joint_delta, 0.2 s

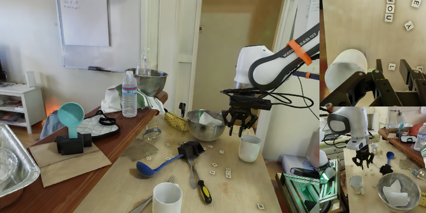R joints -18 -23 -18 -159 -9 138 58, 305 -209 140, 2 0 -100, 100 6 2, 33. Camera 416 598 514, 24 -91 -34, -96 -27 4

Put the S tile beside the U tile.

R470547407573478472329501
